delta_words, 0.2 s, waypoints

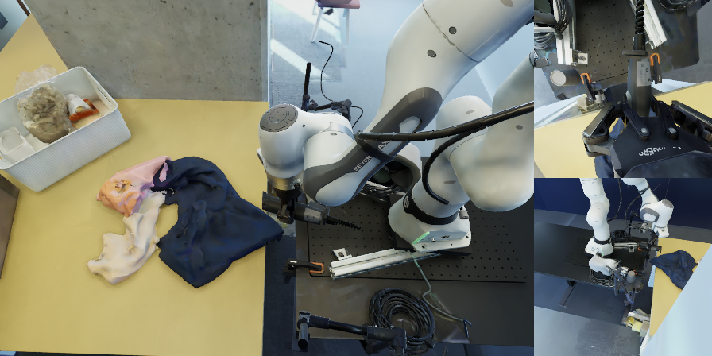R 67 746 368, 14 99 -4, -28 1 -96, 49. Camera 889, 0 85 53, 100 0 0

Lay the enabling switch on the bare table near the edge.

R left 68 up 7 near 62 tipnear 1 ccw 1 tipright 1 close 41
